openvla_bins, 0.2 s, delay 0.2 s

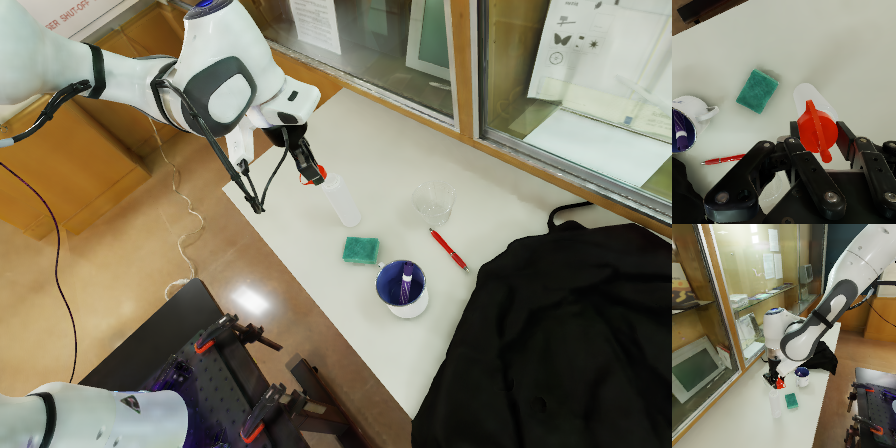R -44 -107 709, 35 51 79, -28 -75 61, 41. Camera 703, -33 -53 -78

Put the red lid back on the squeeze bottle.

131 128 133 128 128 128 3
